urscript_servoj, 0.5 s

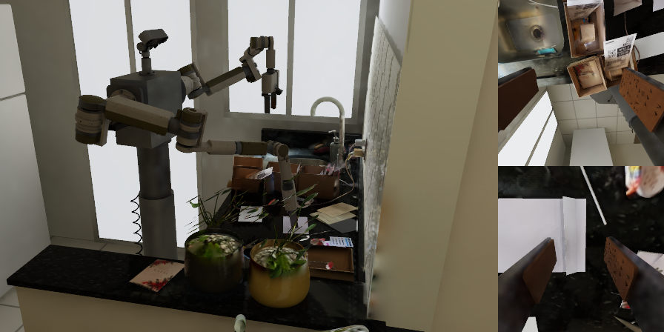R joints -15 101 -36 -108 -71 -146, 648 -41 50, 18 5 -98, 28 -96 0, 49. L joints -29 38 -106 -113 108 -57, 411 375 398, 0 2 -100, 0 -100 -2, 84. Camera 1034 -1614 872, -32 88 -34, 94 34 0
servoj([-0.2656, 1.7701, -0.6365, -1.8763, -1.2378, -2.5450]) # right
rq_move(106) # right
servoj([-0.5027, 0.6598, -1.8491, -1.9708, 1.8809, -0.9920]) # left
rq_move(0) # left

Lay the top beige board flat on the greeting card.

servoj([-0.2424, 1.7137, -0.6985, -1.8344, -1.2391, -2.5461]) # right
rq_move(103) # right
